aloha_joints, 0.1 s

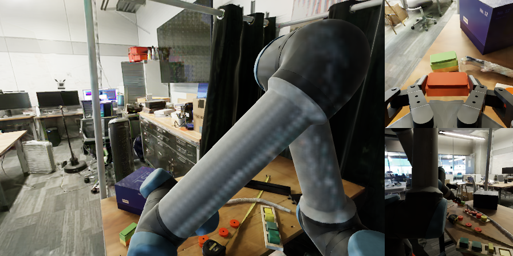R joints -315 -110 -117 185 -61 -148, 535 183 72, 80 13 -59, 7 -99 -12, 60. Camera 54 429 552, 70 -67 -25, -70 -71 -2
[-5.491, -1.921, -2.039, 3.223, -1.071, -2.589, 0.71]

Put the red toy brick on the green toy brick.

[-5.465, -1.868, -2.180, 3.534, -1.021, -2.860, 0.24]
